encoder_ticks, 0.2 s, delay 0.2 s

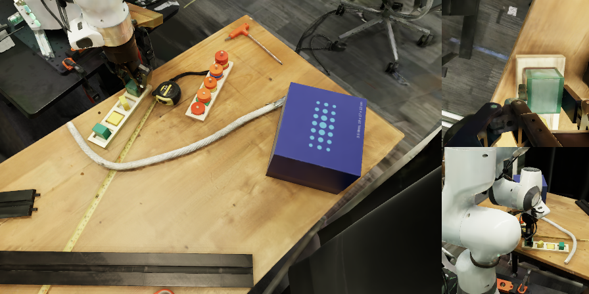R joints 2 10 -6 -158 1 169 72, 389 -34 38, 0 0 -100, 97 24 0, 34. Camera 878 -259 644, -29 34 -89, 76 65 0
2066,2162,1980,254,2058,3969,2864,34

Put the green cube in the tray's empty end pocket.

2064,2173,1985,256,2061,3975,2860,0
